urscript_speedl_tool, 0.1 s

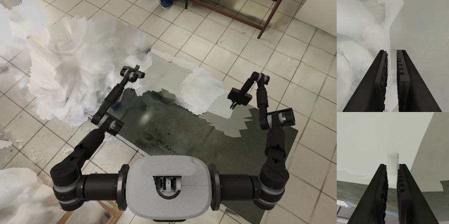R 460 1325 595, -29 88 -37, 92 15 -36, 8. L -234 1286 872, 19 82 54, 92 4 -39, 8. Camera 1414, -1 92 39, 100 1 0

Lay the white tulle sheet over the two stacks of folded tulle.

speedl(in_tool([0.000, 0.012, 0.018, -0.02, 0.01, 0.05]), a=5) # right
rq_move(255) # right
speedl(in_tool([-0.027, -0.019, 0.014, -0.09, -0.03, -0.07]), a=5) # left
rq_move(255) # left
